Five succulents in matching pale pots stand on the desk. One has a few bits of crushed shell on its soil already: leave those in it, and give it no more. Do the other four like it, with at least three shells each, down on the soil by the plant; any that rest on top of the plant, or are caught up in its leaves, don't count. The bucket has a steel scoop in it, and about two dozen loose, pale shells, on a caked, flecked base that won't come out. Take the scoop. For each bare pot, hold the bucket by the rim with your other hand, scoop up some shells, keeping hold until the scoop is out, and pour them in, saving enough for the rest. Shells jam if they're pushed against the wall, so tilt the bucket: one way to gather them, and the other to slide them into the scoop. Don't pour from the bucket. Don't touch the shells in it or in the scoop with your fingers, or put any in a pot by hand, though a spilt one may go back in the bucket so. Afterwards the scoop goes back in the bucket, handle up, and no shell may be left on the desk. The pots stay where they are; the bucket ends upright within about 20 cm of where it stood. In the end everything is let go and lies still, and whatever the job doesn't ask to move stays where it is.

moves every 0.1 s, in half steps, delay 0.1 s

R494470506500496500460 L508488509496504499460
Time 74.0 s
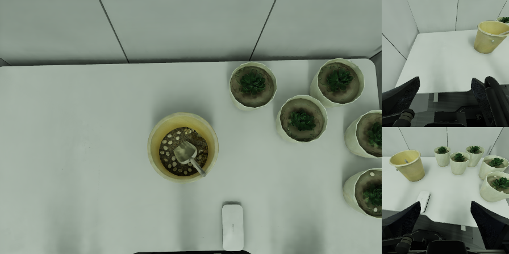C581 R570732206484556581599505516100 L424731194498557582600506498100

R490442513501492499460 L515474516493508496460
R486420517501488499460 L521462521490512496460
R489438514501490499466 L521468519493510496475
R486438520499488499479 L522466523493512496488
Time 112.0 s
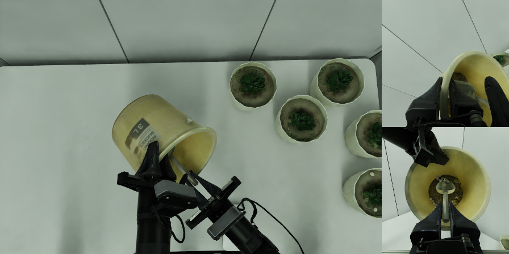C581 R499703261432486572573497569011 L486677274500528596574564481011

R500508500 L500494500
R499508501 L500494500
R499506501 L500494500
R500506500 L500494500
R500506500 L500494500
R500506500 L500494500
R500506500 L500494500
R499504499 L500494500
R499504499 L500496500
R500504500 L500496500
R500504500 L500496500
R500504500
R499504499
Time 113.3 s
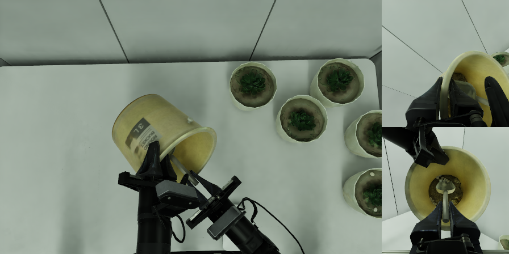C581 R499703261431487572573496569011 L486677274501528596573565481011

R500504500
hold
hold
hold
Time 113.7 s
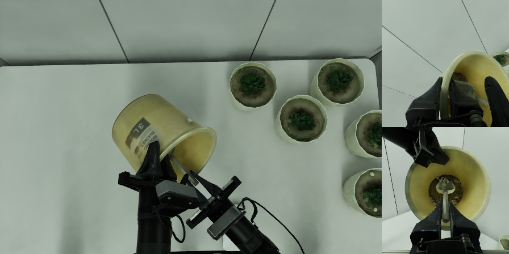C581 R499703261431487572573496569011 L486677274501528596573565481011

R496506501501500501490 L501502499504500504490
R494510503504500504490 L506506494508500509490
R494516506507500507490 L506510492510500510490
R497512506513502513490 L504508490510498507490
R501506501517502517490 L503502492506498503490
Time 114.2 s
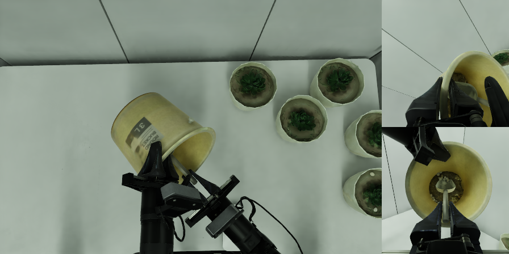C581 R498706261431486571573496569011 L487678274500524597569570483011

R506502497520502517490 L501498493
R519484487524504516490 L494490497
R530462476530506513490 L487484501
R534436478538510505490 L474468511
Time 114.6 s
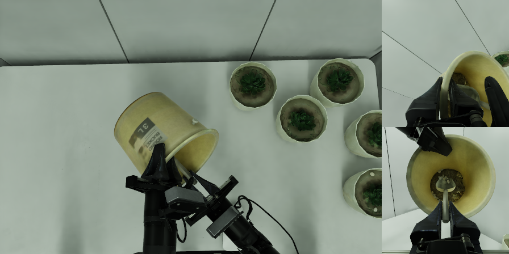C581 R499711261433479571573494568011 L489677273502521598569571483011

R534420481542512498490 L459456521499492499490
R530414490544516493490 L449450528499490499490
R525416497543516492490 L444452532497490500490
R521420502538516493490 L449464531494490503490
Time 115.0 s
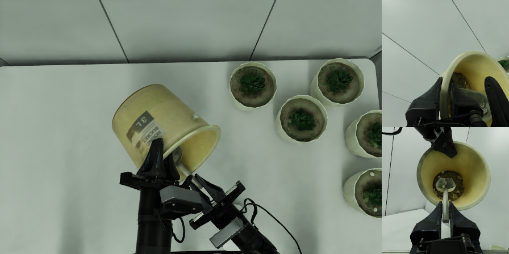C581 R502705258434471570575478562011 L487668275505518598569570484011

R518422504537516495490 L457474528493490504490
R525432497521512496490 L466506522486492497490
R533444490509508497490 L473534518480492491490
R540456481490504493490 L479568518470494484490
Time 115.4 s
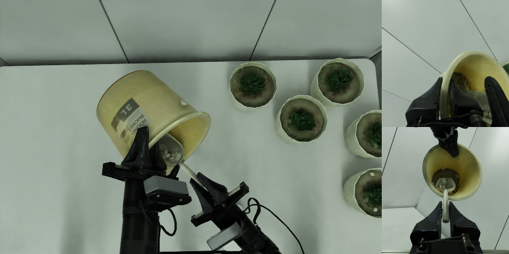C581 R503701259435470570575464555011 L482660279504517598570569485011

R543464472479502490490 L480590520463494480490
R543464469472502488490 L480602520459496473490
R539466471469502488490 L479610518457496470490
R534462475469502488490 L480608514458496468490
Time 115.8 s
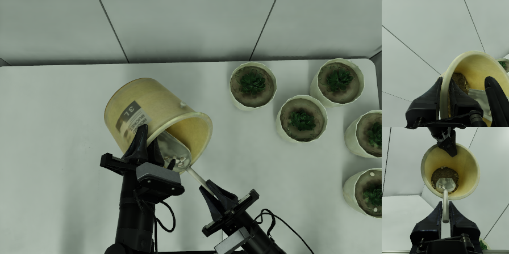C581 R508703255433493574571463561011 L481670281507531595577559475011

R531454478470502490490 L483598511461498468490
R524448482470502490490 L484590510462498467490
R520446486472502488490 L486586508465498467490
R519446487475504488490 L486592508462498464490
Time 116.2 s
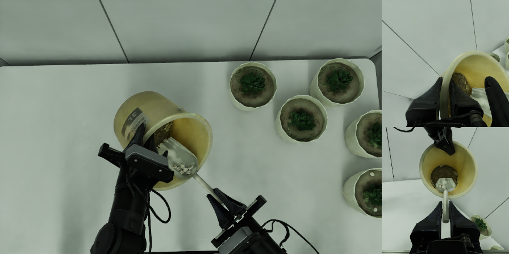C581 R512706251435522572566469569011 L479684283512546588584542466011

R516448487476502487490 L487598507461498463490
R520446483484502498490 L487602507459498461490
R523444478493504507490 L490604504459498461490
R519444485501504513490 L492580500466498468490
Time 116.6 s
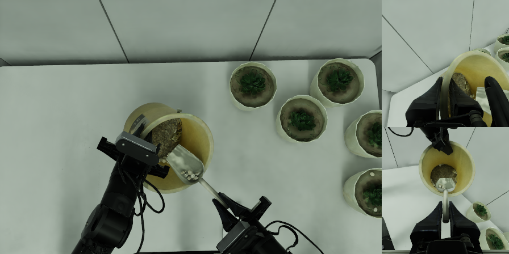C581 R515707248440545567562474574011 L477697285520558579589522461011

R530432479507506518490 L494580500468498467490
R543422472512508521490 L494586503465496464490
R537424478514508523490 L500574500468496467490
R541448508517516523490 L499562501464496463490
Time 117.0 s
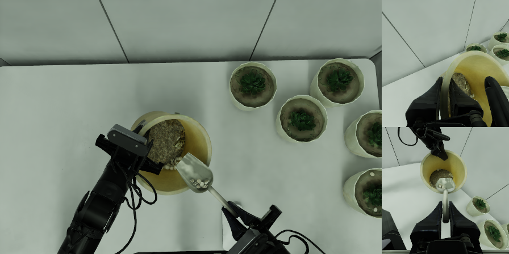C581 R521704244441546566564476573011 L475708285528564571591507458011

R548470537520522523490 L493552504461494457490
R556480554522528523490 L496542501462494456490
R557474564528530523490 L497534497468492459490
R559470566531530523490 L501526493471492461490
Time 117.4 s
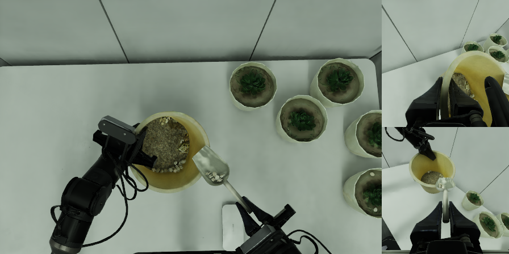C581 R530709249449542575574478563011 L472715288536568563591489460011

R543468550525522520490 L504518490475492466490
R548474549524522516490 L509518489475492466490
R553482554522524514490 L509520489472492463490
R560482562525526514490 L506524489471492461490
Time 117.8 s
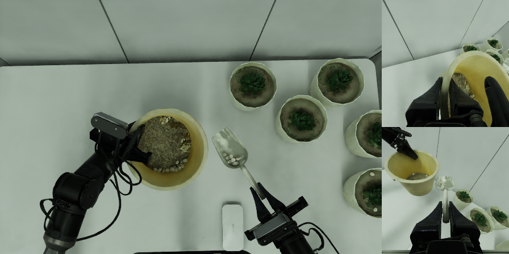C581 R537712255457537582582478553011 L472715289540567562590482461011

R546468550525520514490 L506526489472492466490
R548464549524520513490 L506532489471492467490
R556466552522522512490 L507534487468494464490
R566472559522526512490 L507534487467494460490
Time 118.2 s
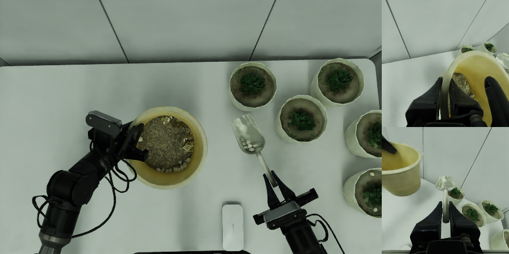C581 R546717263467535588588477542011 L471715289545566561589473463011

R550468546521520510490 L509530486468494464490
R552468544523518509490 L511528486468494461490
R559470546521520507490 L511528486467494460490
R569474550521524507490 L513530485464494457490
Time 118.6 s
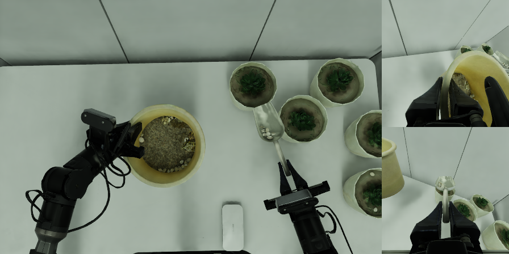C581 R556721269478534591592477531011 L470717290549565558587465466011

R550468540521518507490 L513526485467494460490
R552470539523518506490 L514526483467494460490
R562472540523520506490 L514526483467496460490
R574478545521524504490 L514526483465496456490
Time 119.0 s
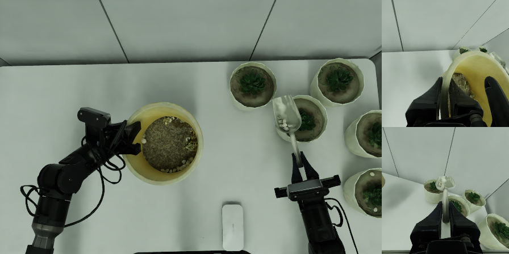C581 R565726274488534593595478521011 L469720291553564556585456470011

R558470536521518504490 L516522482467496460490
R559470535521518502490 L517520480467496460490
R566474536521520502490 L519520479467496457490
R576480540521522502490 L519520479464496454490
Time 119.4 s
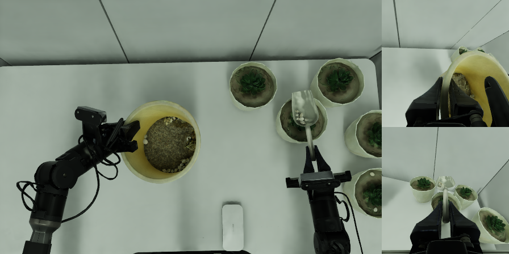C581 R575731278498535594597478511011 L468722291557562554582449473011

R560472533521518502490 L519518479467496457490
R562470532521518502490 L519516479467496457490
R570472535521518502490 L521514479465498456490
R579474538520520500490 L520514480467498454490
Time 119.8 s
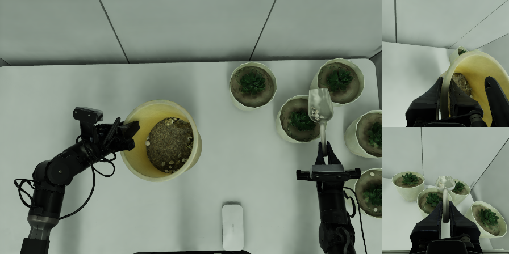C581 R585737281507537593597478502011 L467724292560560553578442477011

R565464535523518500490 L521512479467498457490
R555458533524514499490 L523508478468498459490
R551454532523512497490 L521506476468500459490
R549452530523512497490 L523506475468500459490
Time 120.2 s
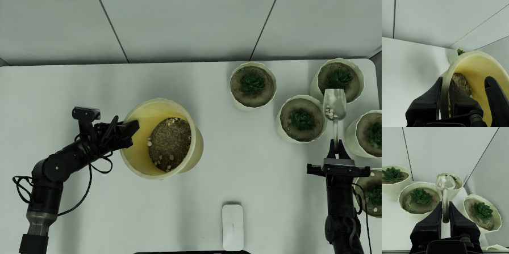C581 R594742284514540591597478494011 L467726292563558551575437480011

R542450529523510497490 L523506475469500460490
R535450527523510497490 L524504476471500461490
R531446526524508496490 L524502476471500461490
R529444524524508496490 L523502478471500461490
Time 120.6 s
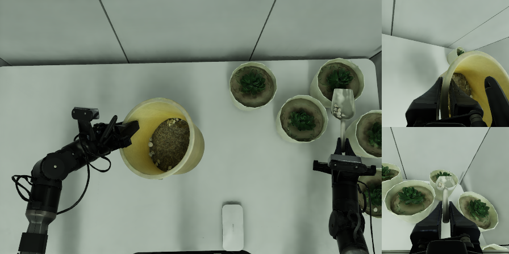C581 R599745285518541589597478490011 L467727292565557550573434482011

R531444526524508496490 L523500475469500463490
R531444526524508496490 L523500475471502464490
R531444526524506496490 L523500475471502461490
R527440524524506496490 L524498476472500463490
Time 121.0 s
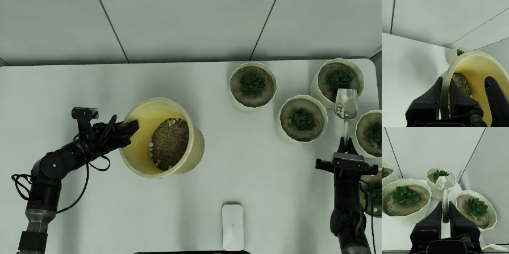C581 R602746285520542589597478488011 L467727292565557550572432483011

R520438523525504497490 L526494478475500466490
R514436523524504496490 L524490479479502470490
R512436521524504496490 L524490479479502470490
R512438521524502496490 L523490480482502473490
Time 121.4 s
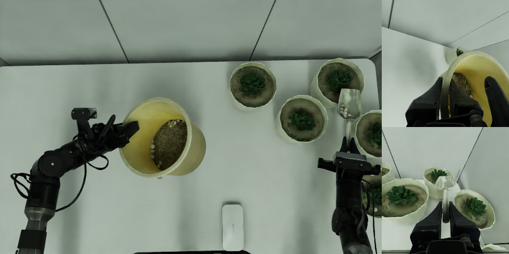C581 R603747286521542588597478487011 L467728291568556548568428487011

R511438523524502496490 L520490486488502479490
R510446518521502496490 L514490492493500487490
R506460511517502497490 L509492497497500491490
R504476504510502499490 L504494499
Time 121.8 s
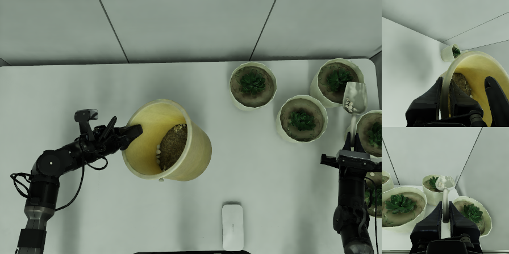C581 R604742288522534591596478485011 L469727289573552544561421492011

R503486500
R501492499
R500496500
hold
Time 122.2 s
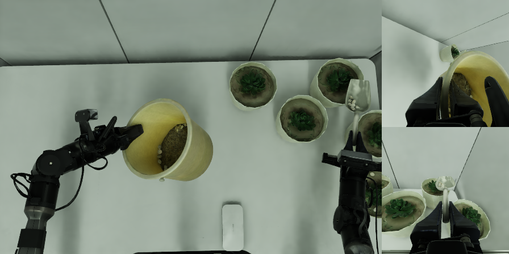C581 R605739289523532592596478483011 L470727289574551544560420493011

hold
hold
hold
R508504500495496486490 L499504501494498497490
R518508499489494472490 L497508500487494493490
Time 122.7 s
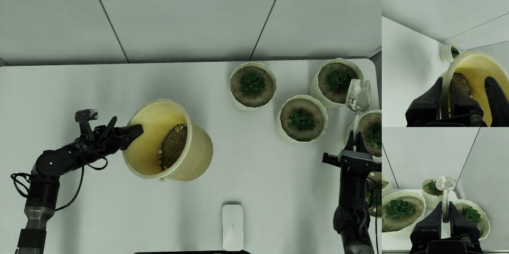C581 R605739289523531592596478483011 L470727289574552544560420493011

R527510499483492463490 L496510501482490487490
R527514499478492460490 L496512501479488484490
R527516502468490464490 L496516501476486479490
R527518505462490470490 L497518500475486477490
